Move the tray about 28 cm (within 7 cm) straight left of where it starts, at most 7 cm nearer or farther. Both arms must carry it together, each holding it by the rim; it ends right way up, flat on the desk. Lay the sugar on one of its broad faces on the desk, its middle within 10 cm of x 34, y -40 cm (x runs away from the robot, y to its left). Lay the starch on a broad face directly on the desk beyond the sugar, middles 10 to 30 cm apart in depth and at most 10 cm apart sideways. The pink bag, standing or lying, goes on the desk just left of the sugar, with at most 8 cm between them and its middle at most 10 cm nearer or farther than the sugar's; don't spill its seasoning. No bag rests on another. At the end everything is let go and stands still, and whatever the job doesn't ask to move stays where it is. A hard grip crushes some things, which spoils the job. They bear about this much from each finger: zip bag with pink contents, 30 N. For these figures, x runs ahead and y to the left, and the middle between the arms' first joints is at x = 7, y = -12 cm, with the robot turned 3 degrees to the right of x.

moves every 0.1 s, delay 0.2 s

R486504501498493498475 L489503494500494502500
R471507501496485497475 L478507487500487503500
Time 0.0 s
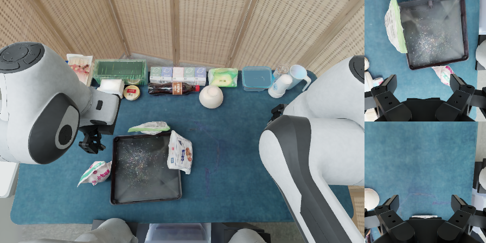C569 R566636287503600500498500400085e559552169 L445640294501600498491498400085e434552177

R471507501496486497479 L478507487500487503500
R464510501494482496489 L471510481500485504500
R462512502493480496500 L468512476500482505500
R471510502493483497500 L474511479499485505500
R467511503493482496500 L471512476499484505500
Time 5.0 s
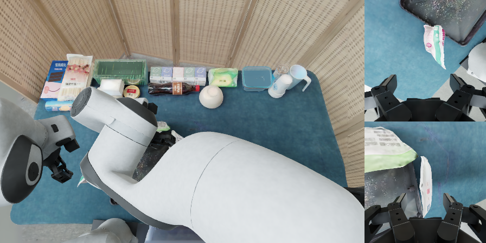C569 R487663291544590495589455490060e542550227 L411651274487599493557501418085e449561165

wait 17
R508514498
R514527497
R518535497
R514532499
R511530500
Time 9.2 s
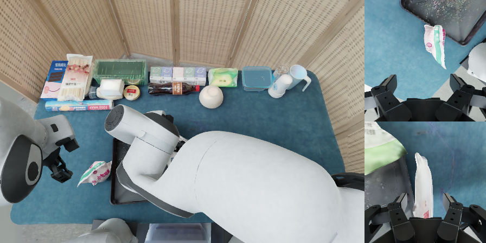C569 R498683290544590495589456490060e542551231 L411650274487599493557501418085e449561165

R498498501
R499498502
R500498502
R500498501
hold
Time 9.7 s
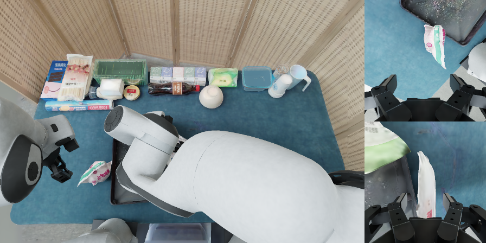C569 R497683290543590496590457490060e542552231 L411650274487599492557501418085e449561165

hold
hold
hold
R501499499500499499460
R501499499500499499460
R501499499500499499460
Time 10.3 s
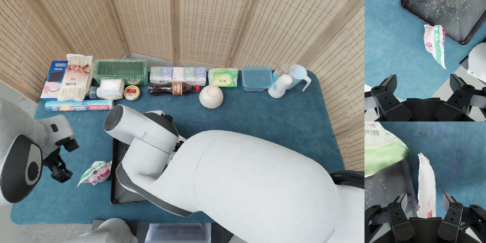C569 R497682290543590496590457490051e542552231 L411650274487599492557501418085e449561165

R501499499500500500460
R500499499500500500464
R500500499500500500473
R500500500500500500480
R500500500500500500482
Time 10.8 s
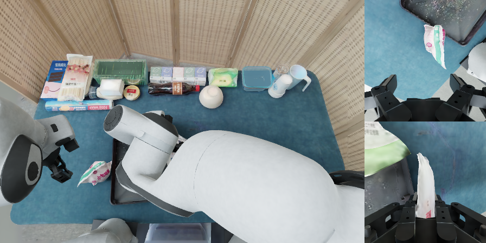C569 R497682290544590496589456490018e542552231 L411650274487599492557501418085e449561165

R500500500500500500482
R500500500500500500483
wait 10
R512485499500500499490
R523471499500500498490
R537472494499499493490
R547477488499499489490
R552485482499498487490
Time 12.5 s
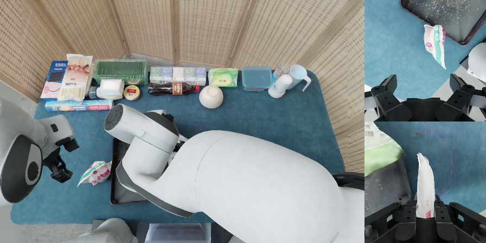C569 R500679290546589495588453490017e543551230 L411650274487599492557501418085e449561165

R542492485500498489490
R543497485500497488490
R545499485500498486490
R550501484501498484490
R542500487502499487490
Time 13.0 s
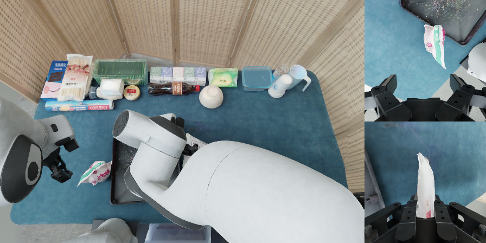C569 R515678285559580494580440494017e544549226 L411650274487599492557501418085e449561165

R543501486502499486490
R544501486501499485490
R549502484501499483490
R540502487501499486490
R541504486501499486490
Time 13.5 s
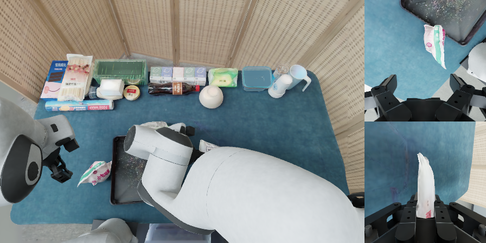C569 R530680280573568495568427496017e544549226 L411650274487599492557501418085e449561165

R542504485501499485490
R547505484500499482490
R540504486500499485490
R541506486500499485490
R542507486500498484490
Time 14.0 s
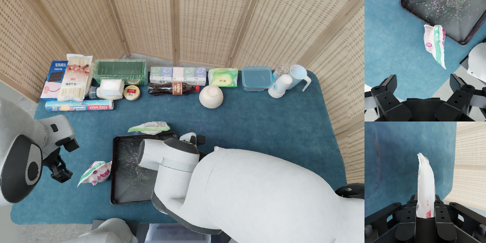C569 R546683274584553496553415498017e543551230 L411650274487599492557501418085e449561165

R545507485500498483490
R539506486500499485490
R531511489501499489490
R523514493501499492490
R518515495501499494490
